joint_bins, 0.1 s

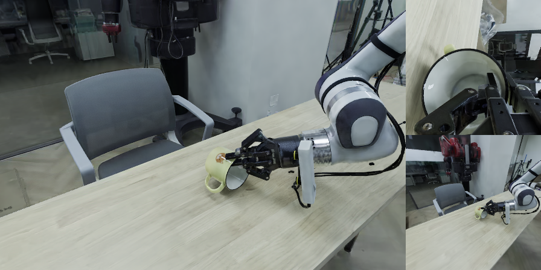R joints -46 60 32 -109 99 134 -77, 656 23 103, 69 68 -24, 23 11 97, 12. Camera 287 392 473, 69 -52 -50, -61 -79 -1

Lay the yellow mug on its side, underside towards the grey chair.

128 128 128 128 128 128 128 0
